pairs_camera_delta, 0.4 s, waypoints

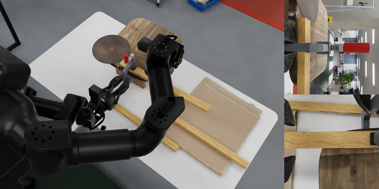R 88 -46 1286, -5 48 88, 57 -71 42, 55. L -71 -71 1313, 56 -66 50, 83 46 -32, 14. Camera 1270, -1 -54 -84

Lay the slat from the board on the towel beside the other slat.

R: position x=+1 y=+1 z=-2 rotation rx=+0.0 ry=-0.3 rz=-0.4 grip=-54 | L: position x=+0 y=+0 z=+0 grip=-14
